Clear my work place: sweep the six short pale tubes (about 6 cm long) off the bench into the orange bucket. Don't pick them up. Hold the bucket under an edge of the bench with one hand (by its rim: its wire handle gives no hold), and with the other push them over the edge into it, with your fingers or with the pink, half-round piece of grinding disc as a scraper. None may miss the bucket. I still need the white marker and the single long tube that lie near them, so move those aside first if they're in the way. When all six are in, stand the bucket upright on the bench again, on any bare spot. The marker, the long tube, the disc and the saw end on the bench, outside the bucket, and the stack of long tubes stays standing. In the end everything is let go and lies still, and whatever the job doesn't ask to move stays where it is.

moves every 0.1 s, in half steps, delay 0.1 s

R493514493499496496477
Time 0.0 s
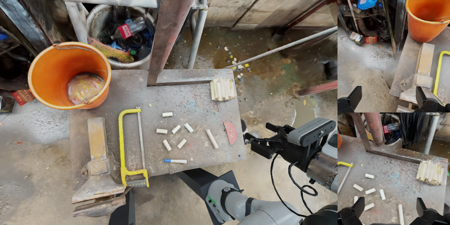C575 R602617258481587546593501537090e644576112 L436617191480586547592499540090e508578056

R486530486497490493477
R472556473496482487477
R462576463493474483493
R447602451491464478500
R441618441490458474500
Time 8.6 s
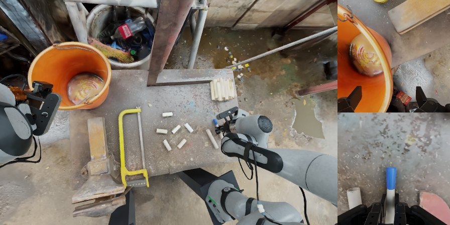C575 R626717262501600499592499540018e622555200 L426662279502599514466513407090e474566163

R491500503 L509522510
R491500503 L509522510
R496500501 L509522510
L507520507
L503518505
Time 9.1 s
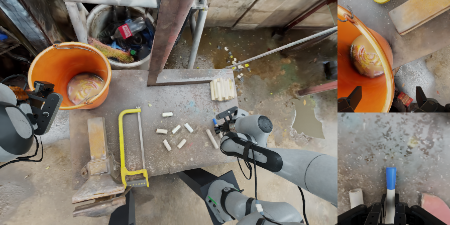C575 R625717262500600500591500541018e621555200 L427664279504599514466515407090e474567164

L502510502
hold
hold
L500496500
L500496498
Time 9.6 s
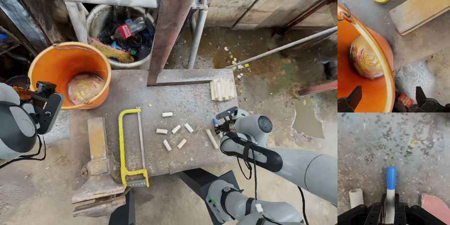C575 R625717262500600500591500542018e621555200 L427665280504599515466515407090e473568165

L500496498
L500496498
L500496498
L500496498
L500496498
L502496498
L502496498
L502496498
L502496498
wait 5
L502510498496500499464
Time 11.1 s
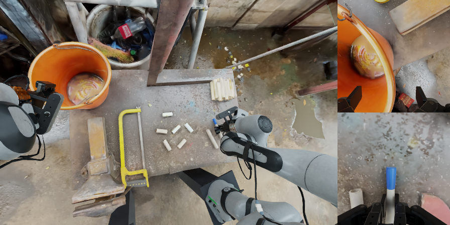C575 R625717262500600500591500541018e621555200 L427665280504599515466515407090e473567164

L502520498494500499464
L502520498494500499460
L498518502494500499460
L495516503496500499460
L493514505496500499460
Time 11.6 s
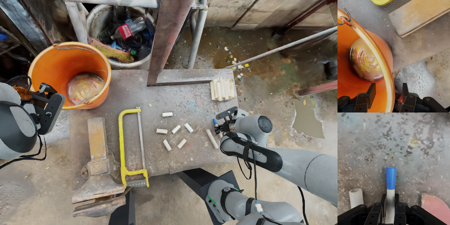C575 R625717262500600500591500541018e621555200 L428665279505599513465514407033e473567164

L493514505498500502468
L493514507498500502485
L491514507498500502492
L491512507498500502495
L493512505498500502495
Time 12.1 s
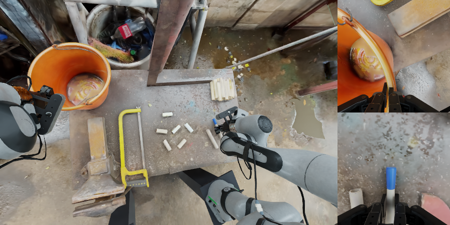C575 R625717262500600500591500541018e621555200 L427666279505599513465514407006e473568165

L495512503498500502495
L500512502
L500512500
L500512500
L502512500
L506488501
L512466500
L520428501
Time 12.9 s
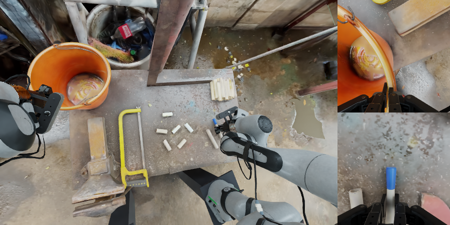C575 R625717262500600500591500541018e621555200 L427665280505599513465514407006e473568165

L527392498
L531362499
L531342497
L536332492503496505495
L541330485505494505495
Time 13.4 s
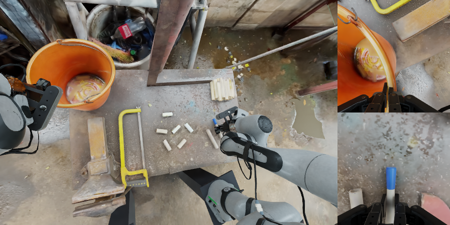C575 R625717262500600500591500541018e621555200 L432649281507599510463512408006e474566163

L566354458505494505495
L589378438505492505495
L619418408504492503495
L640450381504492503495
L649472363504492503495
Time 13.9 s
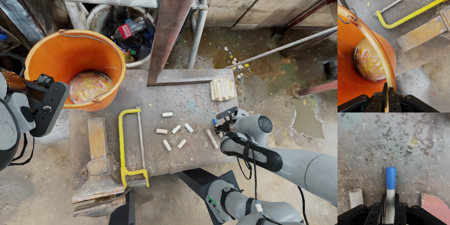C575 R625717262500600500591500541018e621555200 L448632274506599509466511407006e477559151

L650480355508492501495
L648482352510492502495
L644482354512494502495
L642482355512494504495
L639482359512494504495
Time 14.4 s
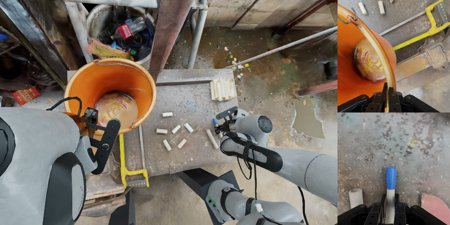C575 R625717262500600500591500541018e621555200 L476633251506600507468508406006e480551128

L637482363513492504495
L634484368514492502495
L631484370516492503495
L629484372516492503495
L625484371516492503495
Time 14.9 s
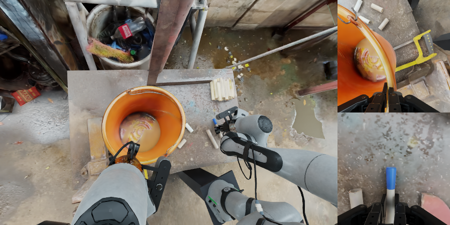C575 R625717262500600500591500541018e621555200 L504635228505600506471507405006e481549107

L623484369516490503495
R498502500500500500527 L616486363516486501495
R498502500500500500527 L613486357514482498495
R498504500500500500527 L598488350513480496495
R498504500500500500518 L586488348513478496495
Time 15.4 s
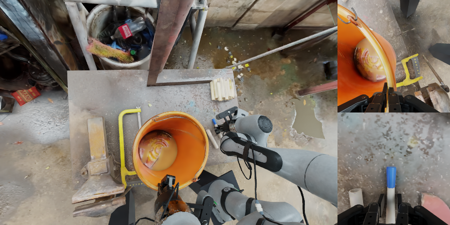C575 R625717262500600500591500541040e621555200 L529637205501600507476507403006e479552091

R498488500500500500506 L568488349513474496495
R498472500 L557488351513472496495
R498442500 L545490349513470496495
R496416497 L539492350515468494495
R481402491500484502474 L531494349515466494495
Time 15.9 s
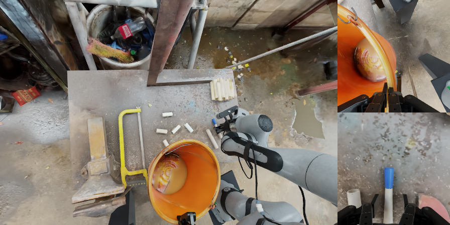C575 R626715263501600499591499542045e622554198 L544638176498600506491506401006e475559075

R468398486501470504474 L525496350515464494495
R455422478501450504474 L520496353517464495495
R446448473502434502490 L518496355517464495495
R443472466500424500500 L518498359517464495495
R441486464500418500500 L517498361517462495495
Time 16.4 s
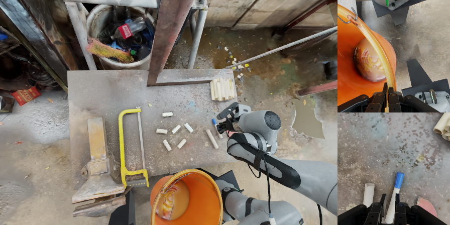C575 R619704264500600500574500567019e624551187 L552641146495600506510506401006e467569062

R441490464498416500500 L518508367517464495495
R441490468500414500500 L519516371517464493495
R442488470500414500500 L515550401517470493495
R444490472500414500500 L510580429515476492495
R444490472502414500500 L501612470515484492495
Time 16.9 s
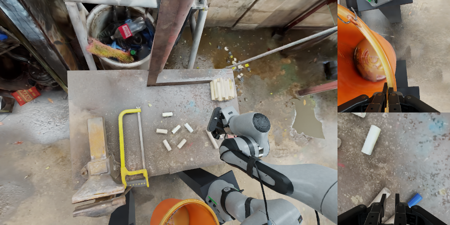C575 R607704261500600499529501596019e623551186 L558649119492599506527508404006e461578055

R446492473502414500500 L498632502516488490495
R446494473502414500500 L494640521514492490495
R445494475502414500500 L496642526514492490495
R445496477502414500500 L499642520512494492495
R445498477502414500500 L501644516507496493495
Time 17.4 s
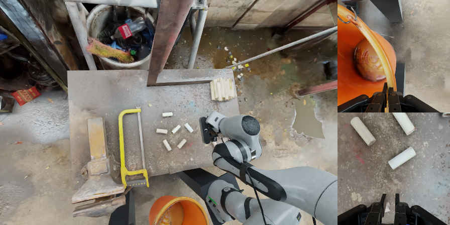C575 R596704259500600499475501597019e620551186 L559677116494599510529512405006e464579053

R445500479502414500500 L504644515507498495495
R444502481500414500500 L505644517505496497495e609448526
R444504481500414500500 L507646519503496496495e641450532
R444506485500416500500 L509646522
R443506488500416500500 L510642524
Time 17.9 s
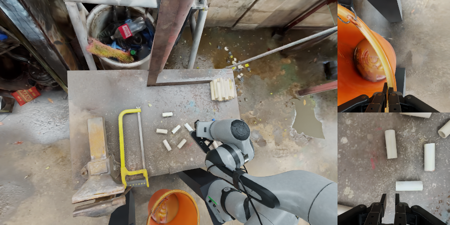C575 R586704255500600500427500568019e618551186 L559707115495599511529512405006e482573056

R441506490500416500500 L515640521503500496495
R440506492500418500500 L518640523
R440506492500420500500 L517642529509502497495
R448512493500430500500 L510628561512504500495
R455518492500438500500 L502618596520508501495
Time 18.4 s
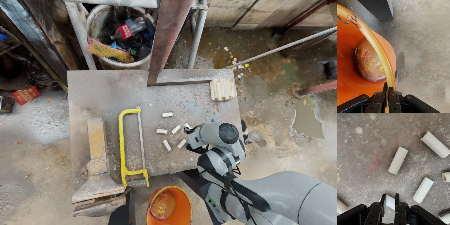C575 R575705254500600500402500522019e614552188 L563734108497600502529503404006e511577059

R468534495498458500500 L494582645524514500495
R480548497498472500500 L487550672526516502495
R488548500498484500500 L483520684524518502495
R494546501498492500500 L484502682520518501495
R494536501 L485492672518518501495
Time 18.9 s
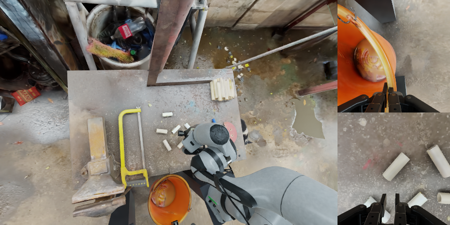C575 R572712253500600500400500504019e608554193 L563745126498600506519506402006e527592057

R494528501 L484488666516516501495
R496520499 L482488645516514501495
R496516499 L479490628518510503495
R496508499 L477490600518506503495
R496504499 L477492577518504503495
